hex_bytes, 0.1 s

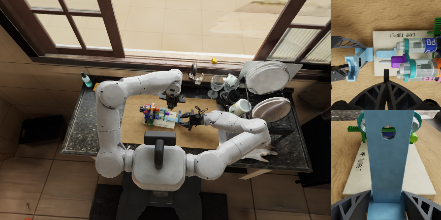R 111 1164 537, -89 42 17, 19 0 98, 36. L 50 996 553, 0 100 0, -98 0 18, 6. Camera 1209, 1 88 47, 100 -1 0

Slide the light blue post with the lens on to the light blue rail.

80281881E800800800FFF800800800800800800FFF
